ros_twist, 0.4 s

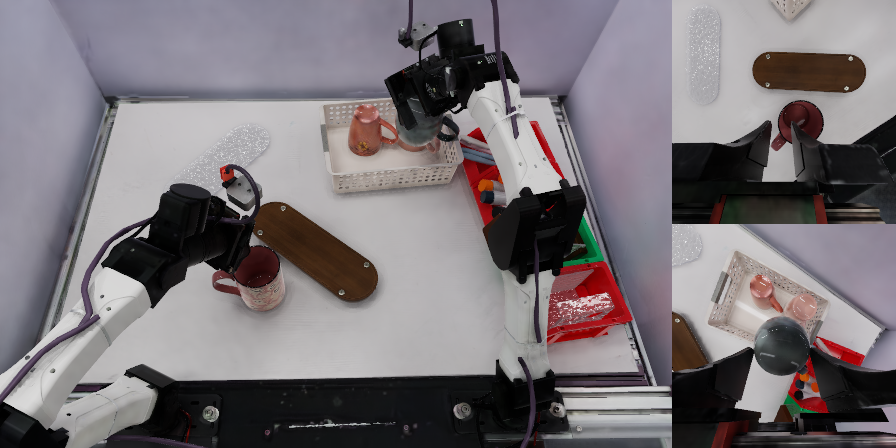R 526 -175 222, 62 26 -74, 49 -86 11, 89. L 260 170 162, 62 -41 -67, -58 -82 -3, 34. Camera -173 2 946, 52 -1 -86, -1 -100 0

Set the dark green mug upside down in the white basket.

right_twist: {linear: {x: -0.002, y: 0.014, z: -0.008}, angular: {x: -0.02, y: -0.02, z: 0.00}}
right_gripper: {position: 0.048}
left_twist: {linear: {x: 0.007, y: 0.002, z: -0.054}, angular: {x: 0.08, y: 0.17, z: 0.00}}
left_gripper: {position: 0.026}
